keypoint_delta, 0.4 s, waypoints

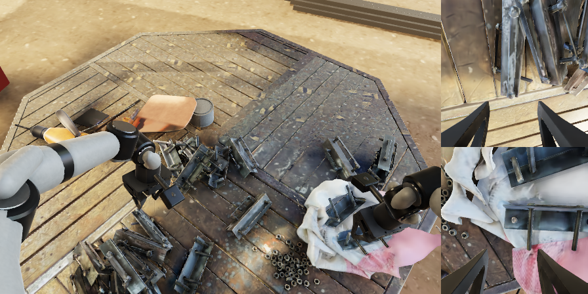R 340 750 367, -18 98 12, 93 13 35, 47. L -184 746 449, -16 97 -18, -68 -25 -70, 46. Camera 879, 0 77 64, 100 0 0

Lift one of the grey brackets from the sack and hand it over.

R507502502496500502506501499 L509510508484493495494501495
